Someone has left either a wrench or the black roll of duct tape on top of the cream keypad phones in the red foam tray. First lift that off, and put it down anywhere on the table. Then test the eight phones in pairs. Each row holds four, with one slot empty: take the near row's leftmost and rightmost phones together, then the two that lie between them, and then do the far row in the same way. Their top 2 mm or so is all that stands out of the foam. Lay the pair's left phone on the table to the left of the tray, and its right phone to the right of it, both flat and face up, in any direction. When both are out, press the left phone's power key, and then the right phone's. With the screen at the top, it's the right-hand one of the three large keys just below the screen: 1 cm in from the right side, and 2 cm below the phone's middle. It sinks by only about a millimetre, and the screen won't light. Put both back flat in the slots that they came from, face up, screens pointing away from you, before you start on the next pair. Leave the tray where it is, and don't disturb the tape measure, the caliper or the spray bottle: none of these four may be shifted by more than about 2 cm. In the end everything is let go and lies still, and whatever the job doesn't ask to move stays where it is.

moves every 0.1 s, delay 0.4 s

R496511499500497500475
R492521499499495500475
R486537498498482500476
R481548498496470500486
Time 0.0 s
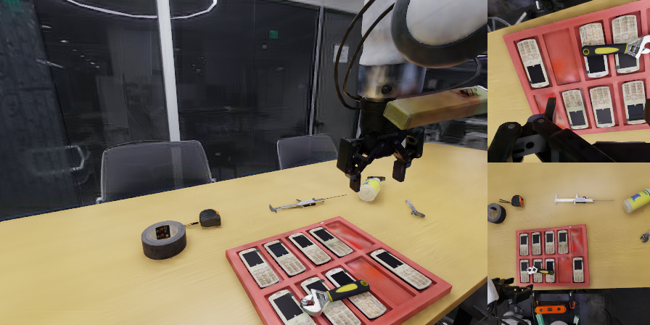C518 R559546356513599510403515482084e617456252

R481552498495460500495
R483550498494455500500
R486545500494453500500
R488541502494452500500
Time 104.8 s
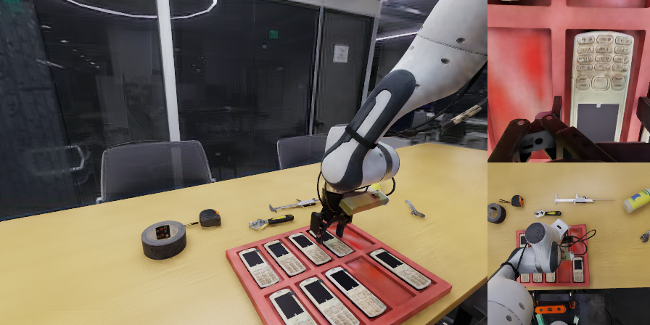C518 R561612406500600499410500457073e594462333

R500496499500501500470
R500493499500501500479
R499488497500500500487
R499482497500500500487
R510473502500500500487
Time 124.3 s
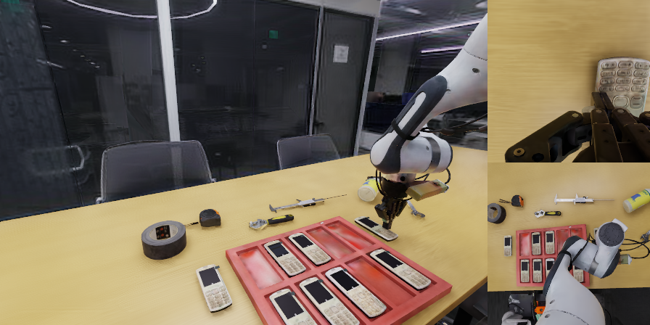C518 R616612425501600499410501457000e611467340

R498496499
R499497498
R500497498
R500497498
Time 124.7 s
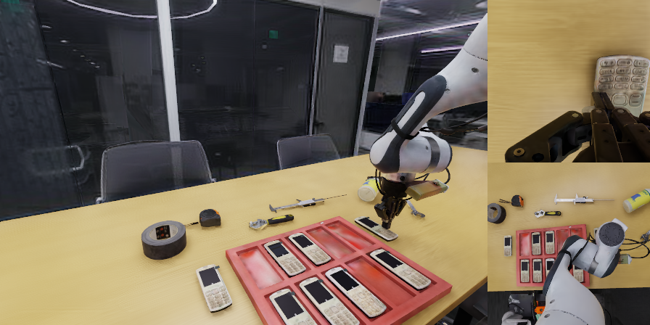C518 R615612425500600500410500457000e611467340

R500498498
R500499497
R500499497
R500500496
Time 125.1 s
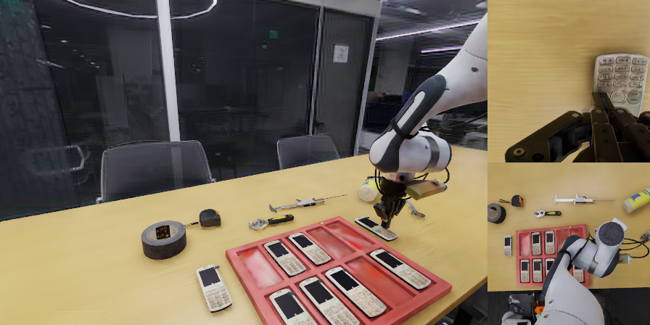C518 R615612425500600500410500457000e611466339

R500500496
R500500497
R500500498
hold
hold
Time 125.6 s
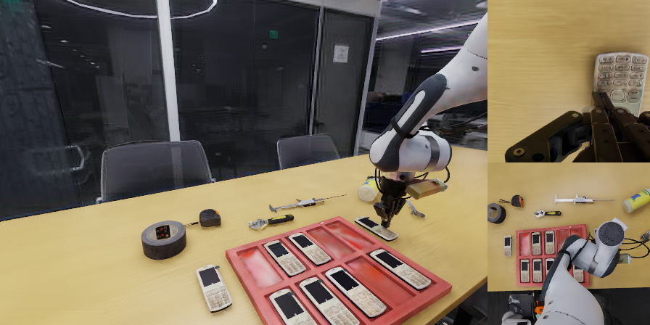C518 R615611425500600500410500457000e611466339

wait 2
R500502502
R500505504
R500506504
R500508504
R500510504
R500511504
R500513504
R500514504
R500512505
R500511506
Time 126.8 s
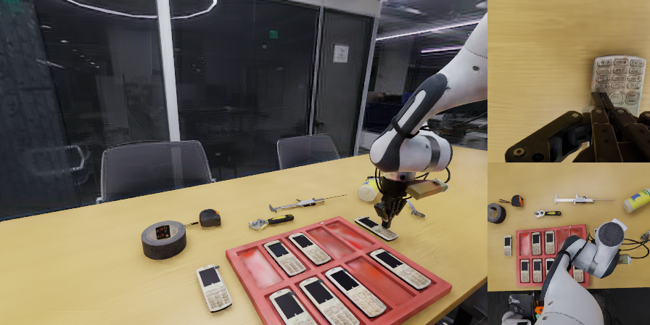C518 R615611425500600500410500457000e611466339

R500510506
R500510506
R500510506
R500510506
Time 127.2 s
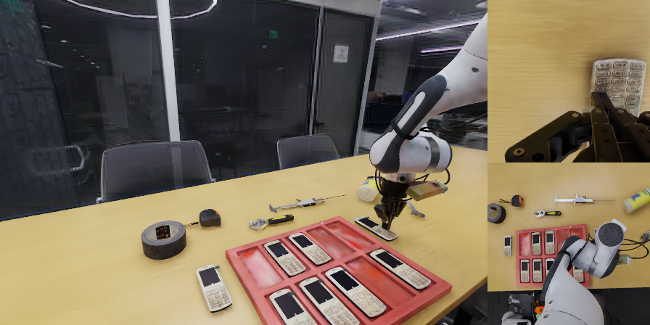C518 R615612424500600499410500457000e611466339

R500510506
R500509506
R500509506
R500509506
R500509506
R500509506
R500509506
R500511506
R500513506
R500515506
R500516506
R500516506
R500516506
R500516506
R500516506
R500516506
R500516506
R500516506
R500516506
R500516506
R500516506
R500516506
R500516506
R500516506
R500505506
R500494506
R499492506
R498489506
R492491505500501500540
R487492505500501500540
R483495505500502500540
R480497506499502500540
R485502506499502500540
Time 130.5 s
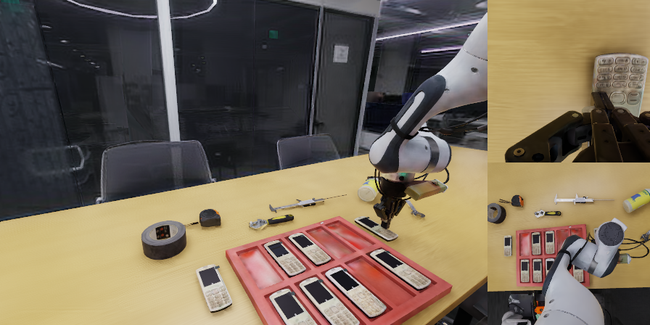C518 R615612425500600500410500457001e611467340

R490506505499502500540
R496508504499502500540
R499509504500502500535
R500505505500502500527
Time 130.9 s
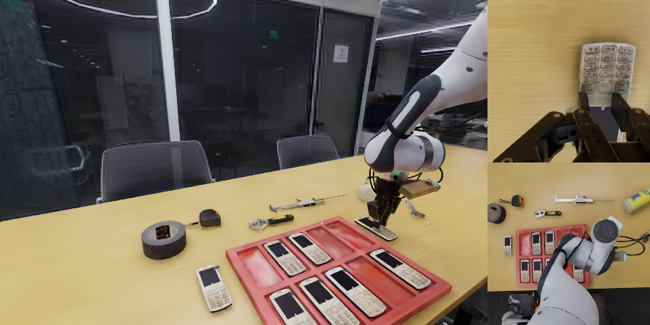C518 R610612426500600500410500456031e610467340

R500503505500502499519
R500500506501502499511
R501498506
R501497506
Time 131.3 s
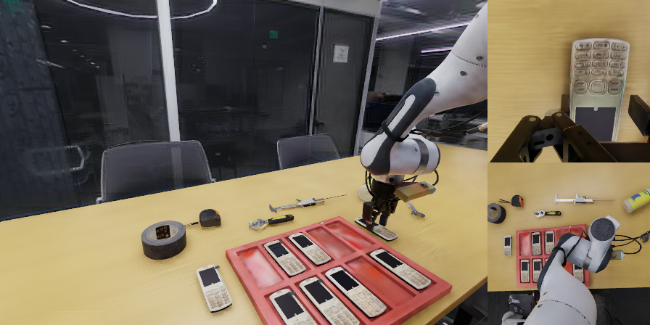C518 R608614426500600499410499456064e609468341

R501497506
R501498505
R501499503
R502500501
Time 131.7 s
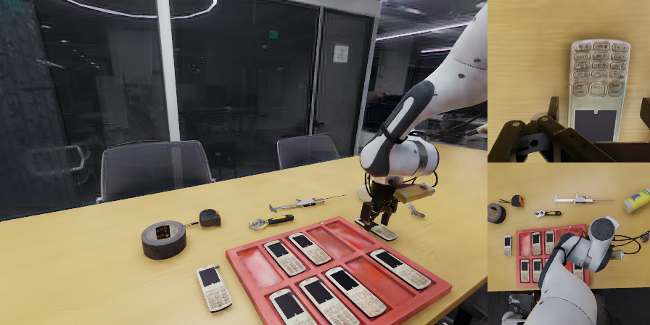C518 R608615426499600499410499457079e609469342

R502500500
R503500500
R502500500
hold
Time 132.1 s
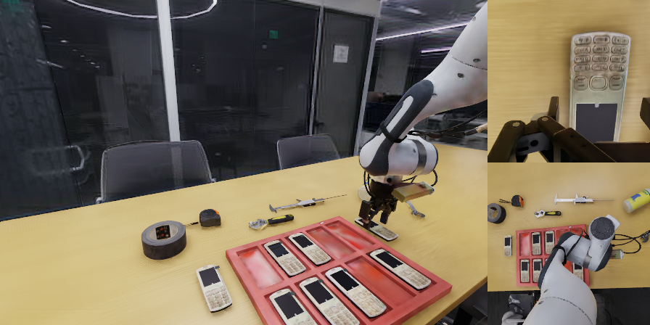C518 R607614427499600500409499458079e609469342

hold
hold
hold
R500500500500500500463
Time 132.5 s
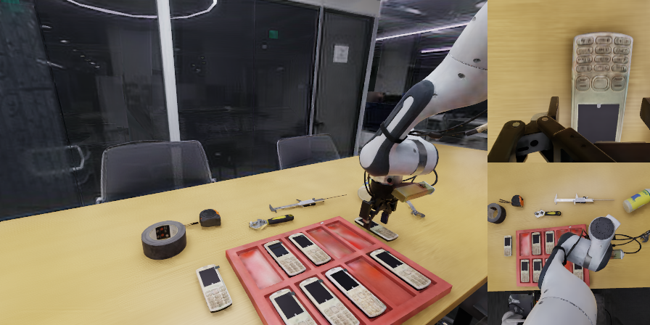C518 R608614427500600500409500458079e609469342

R500501500500500500463
R500500500500500500465
R500500500500500500474
R500492500500500500483
R500485500500500501487
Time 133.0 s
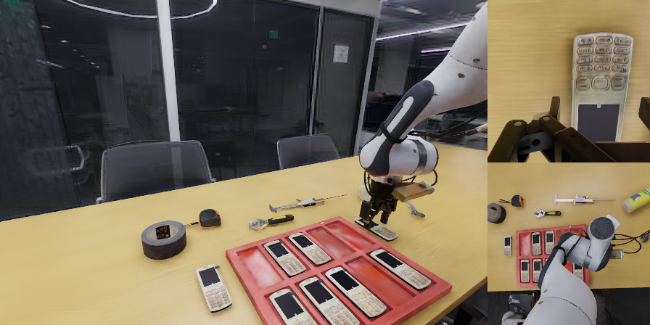C518 R608615427500600500409500458072e609469342

R495471497500500501487
R489458493499500501487
R464457479
R440461466
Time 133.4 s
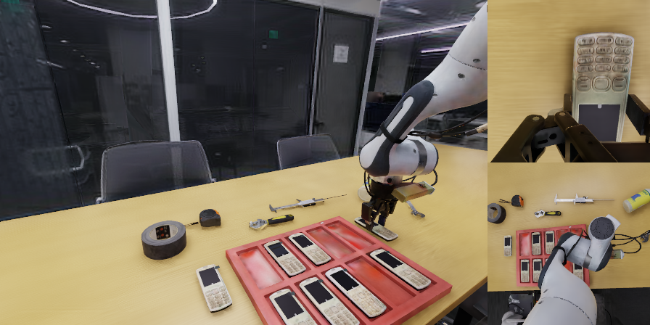C518 R608614428500600500409500458055e609468342

R420473453
R413483445
R416489443
R423492447
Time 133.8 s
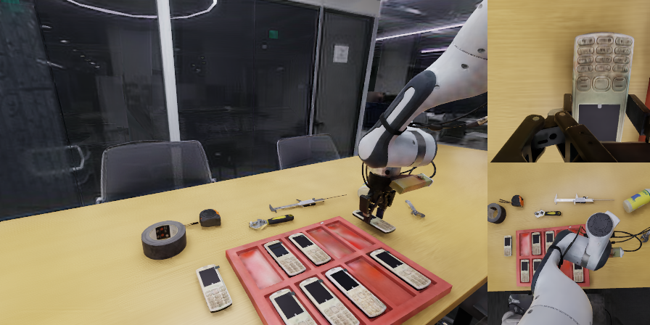C518 R604607429500600501409501458055e607466338

R440497456
R454502465
R475508476
R490513484
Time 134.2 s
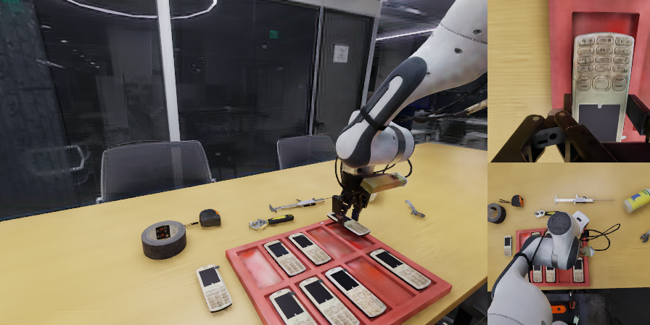C518 R576604417500600499409499458055e600461332

R499510491
R503507494
R503503496
R503500496
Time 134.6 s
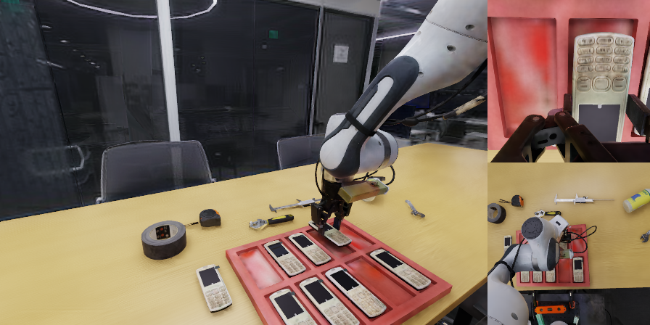C518 R561606408500600499409500458055e595460330

R503498497
R503498497
R503498497
R503498497
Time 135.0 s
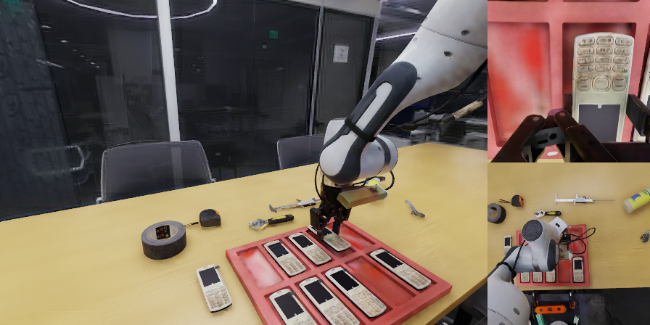C518 R560608407500600499409500458055e594461331

R501498497
R500497497
R499497497
R499497498
R500497499
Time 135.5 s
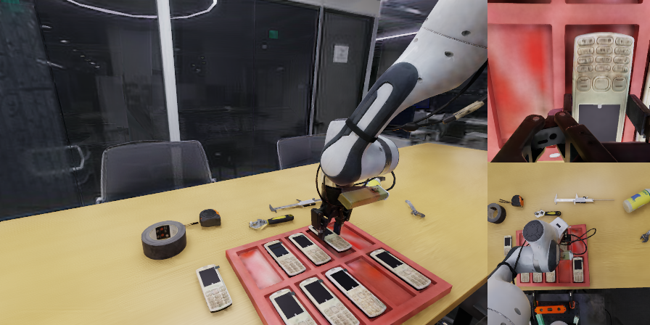C518 R561609407500600499409500458055e594461331

R500498499
hold
hold
hold
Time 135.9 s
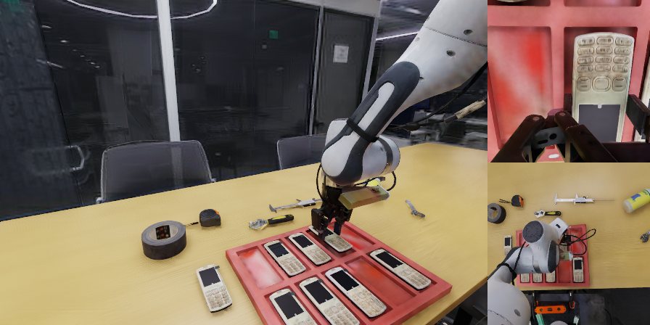C518 R561608406500600500409499458055e595461330

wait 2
R500503502
R500506503
R500509503
R500513503
R500514502
R500514502
R500512503
R500510504
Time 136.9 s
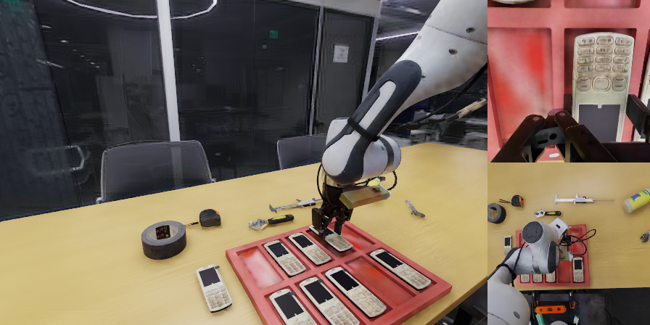C518 R561608406500600500409499458055e595460330

R500508504
R500507504
R500507504
R500507504
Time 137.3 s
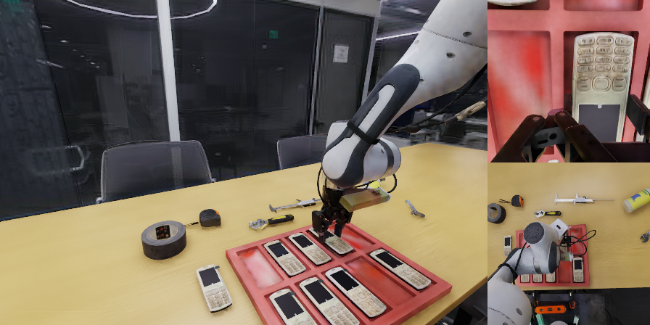C518 R561610405500600499409499458055e595461331

R500507504
R500505504
R500503504
R499500504
R499499503
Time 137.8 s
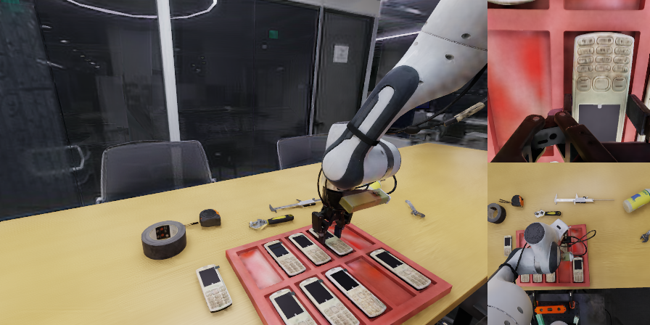C518 R561611405499600499409499458055e594461331

R499499503
R499500502
hold
hold
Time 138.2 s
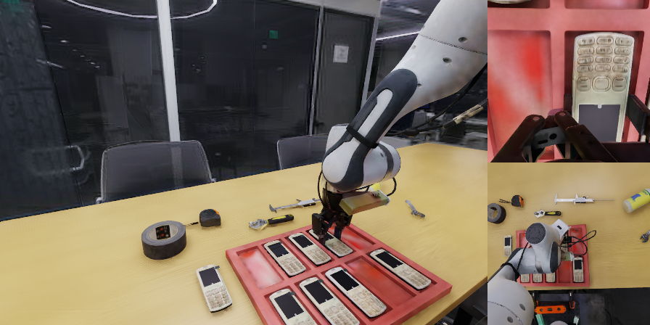C518 R561612406499600499409499458055e594462332

hold
hold
hold
R501499499500500499518
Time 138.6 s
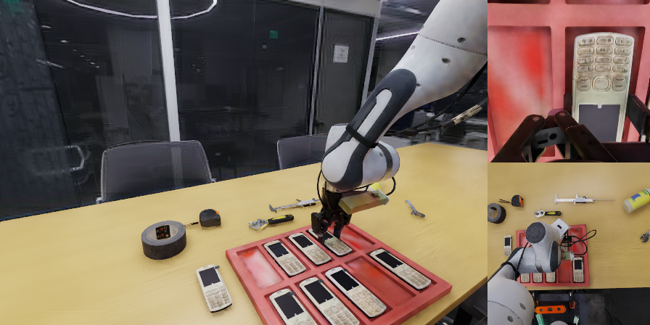C518 R561612406499600500409499458055e594462333

R501499499500500499518
R500491499500501499518
R501483499500501500512
R487476491
R472470482
R449473470499500500505
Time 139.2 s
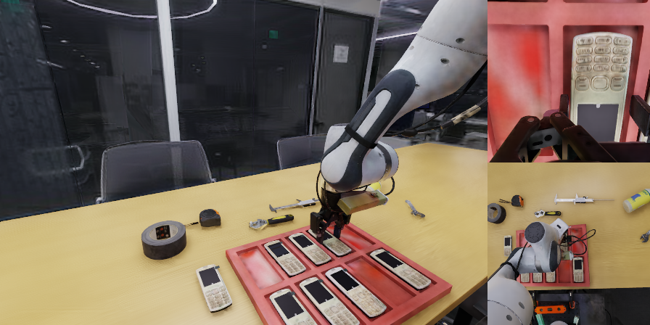C518 R561612407500600500409500458066e594462332

R431478460499500500505
R422486454
R421491453
R423494455
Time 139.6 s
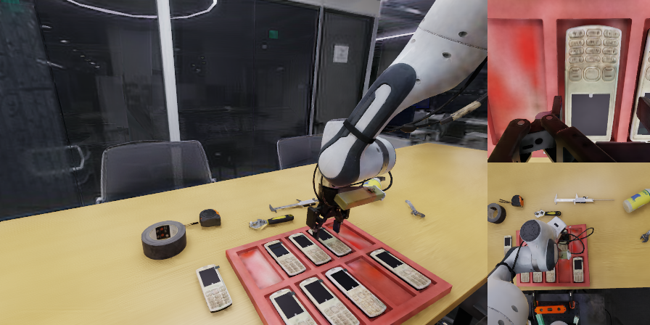C518 R557608406500600501409500459074e593461330

R425495458
R424498461
R423500462
R421503462
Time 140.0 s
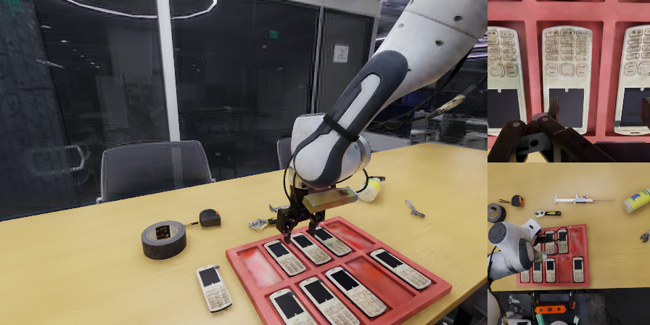C518 R533604394500600500409500458079e586460325

R420505463
R422511465499499500500
R425516466
R441524474
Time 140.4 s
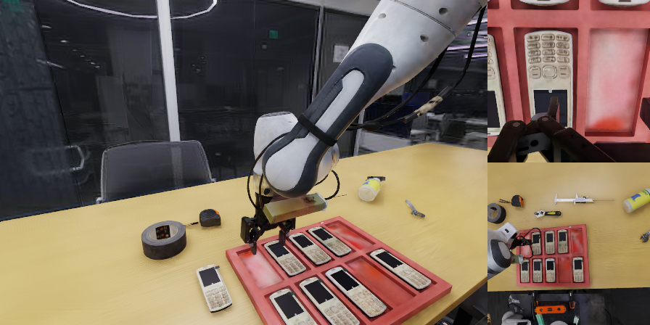C518 R509602381500600501409500458079e578461323

R456530481
R474531491
R487529498
R493519502
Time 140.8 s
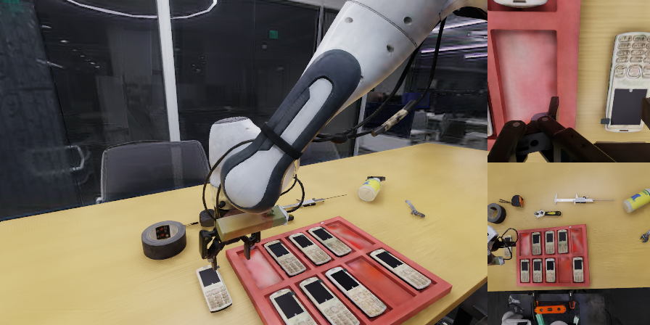C518 R486604370499600501409500457079e568466323

R495509503
R494502501
R494498499
R495498498
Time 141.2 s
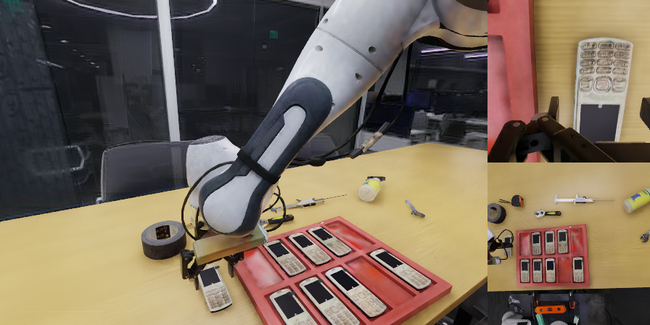C518 R479613366501600500410501457079e561473326

R496498498
R497499497
R498499498
R499499498
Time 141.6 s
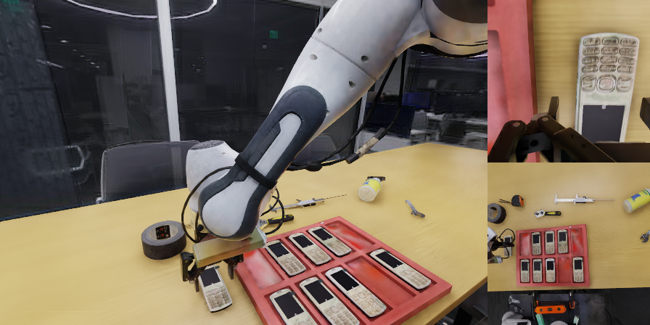C518 R478615367501600500409501458079e560475327

hold
hold
R501500498
R501500498
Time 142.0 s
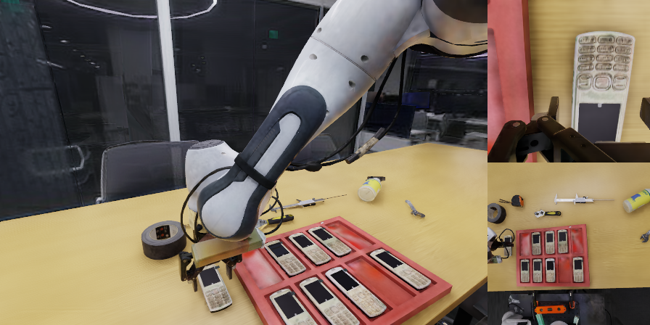C518 R477615367500600500410500457079e560475327

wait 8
R500499500499500500463
R500499500499500500463
R500499500499500500465
R500499500500500499474
R500492499500500499483
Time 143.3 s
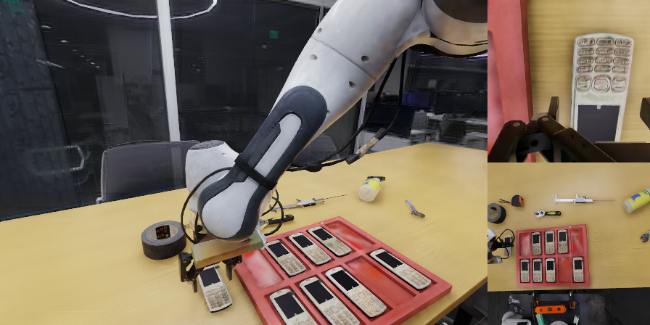C518 R477615366500600500409500458078e560475327

R500485499500500499487
R503472501500500499487
R507461502500500499487
R531460512
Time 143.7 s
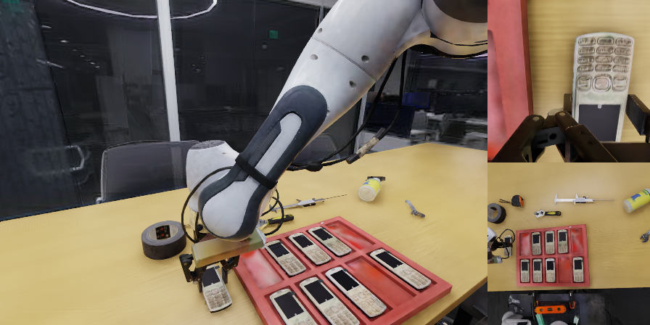C518 R477615367500600500409500458055e560475327

R554464521
R572476527
R580487529
R568498522
